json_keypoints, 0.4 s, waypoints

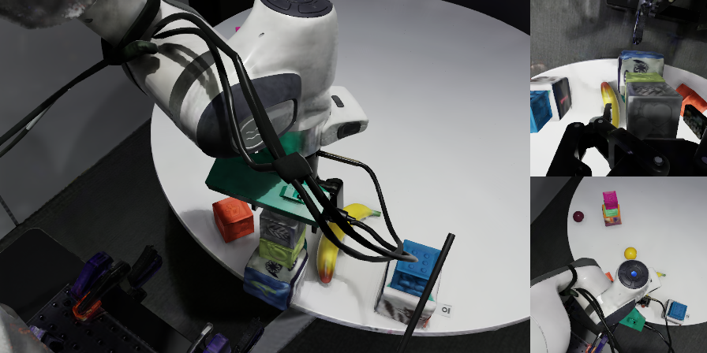R 376 -124 162, 0 0 -100, -18 98 0, 88. Camera 17 -341 754, 53 37 -77, 58 -82 0
{"arm": {"points": [375.9, -124.1, 282.4, 385.6, -177.3, 162.4, 365.9, -71.0, 162.4]}}

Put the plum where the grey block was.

{"arm": {"points": [379.4, -116.6, 350.5, 389.1, -169.5, 230.4, 369.8, -63.0, 230.7]}}
